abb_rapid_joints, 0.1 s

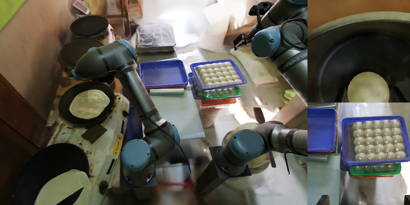R joints -74 -55 -112 -79 82 14, 371 -299 534, 45 -3 -89, 0 -100 4, 88. L joints -61 -146 -74 -51 90 -31, 716 471 7, 0 0 -100, 87 -50 0, 58. Camera -260 182 1013, 60 -6 -80, -10 -99 0
T_ROB_R: MoveAbsJ [-73.7,-54.7,-112.1,-79.1,82.2,13.9], vmax, fine, tool0;
T_ROB_R: g_MoveTo 87.6;
T_ROB_L: MoveAbsJ [-61.0,-146.3,-74.4,-51.3,89.9,-31.2], vmax, fine, tool0;
T_ROB_L: g_MoveTo 58.2;

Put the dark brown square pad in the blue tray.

T_ROB_L: MoveAbsJ [-61.0,-145.9,-74.5,-51.6,89.9,-31.2], vmax, fine, tool0;
T_ROB_L: g_MoveTo 58.1;
